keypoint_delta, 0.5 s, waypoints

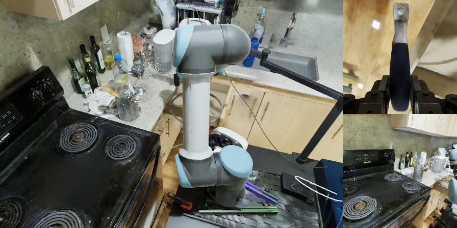R 141 837 981, 36 93 -7, -1 7 100, 18. Camera 1109, 0 71 71, 100 0 0

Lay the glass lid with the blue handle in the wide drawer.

R534544650519497547513492511
